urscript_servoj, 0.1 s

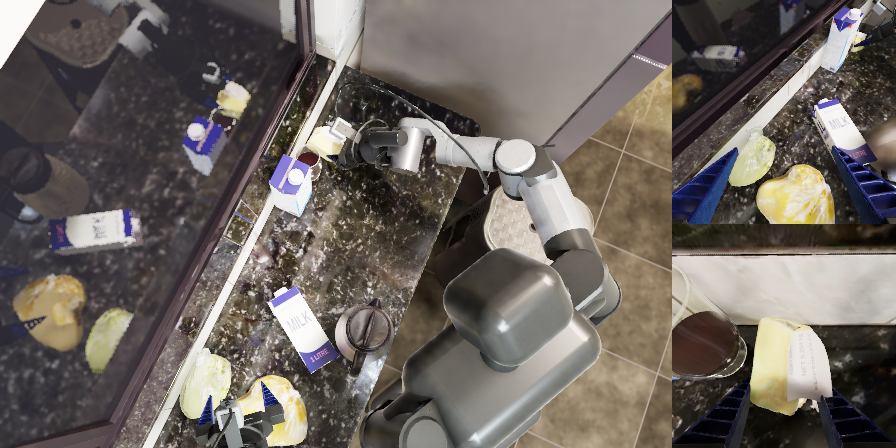R joints -72 -40 78 -58 -72 23 -74, 618 -115 34, 63 34 -70, 48 -88 -1, 61. L joints 66 50 70 -131 124 52 137, 240 419 285, 75 -29 -59, -39 -92 -4, 103. Camera 159 244 1541, 18 -15 -97, -61 -79 1
servoj([-1.2611, -0.6949, 1.3690, -1.0065, -1.2578, 0.4077, -1.2927]) # right
rq_move(104) # right
servoj([1.1505, 0.8705, 1.2196, -2.2785, 2.1728, 0.9102, 2.3969]) # left
rq_move(0) # left

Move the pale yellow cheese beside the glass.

servoj([-1.2584, -0.6943, 1.3737, -1.0139, -1.2228, 0.4196, -1.2529]) # right
rq_move(42) # right
